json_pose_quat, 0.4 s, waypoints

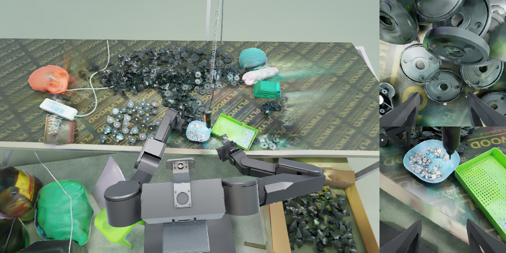R 340 -209 124, 67 32 -67, 43 -90 1, 54. L 536 32 16, 7 -6 -100, -50 -86 1, 55. Camera -172 -28 1278, 49 -2 -87, -6 -100 -2
{"right": {"position": [0.340, -0.209, 0.124], "rotation": [0.087, -0.890, -0.204, -0.398], "gripper": 0.054}, "left": {"position": [0.536, 0.032, 0.016], "rotation": [0.018, 0.964, -0.261, 0.043], "gripper": 0.055}}

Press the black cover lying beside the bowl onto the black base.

{"right": {"position": [0.340, -0.210, 0.124], "rotation": [0.085, -0.891, -0.203, -0.398], "gripper": 0.055}, "left": {"position": [0.539, 0.030, 0.020], "rotation": [0.015, 0.962, -0.268, 0.051], "gripper": 0.057}}
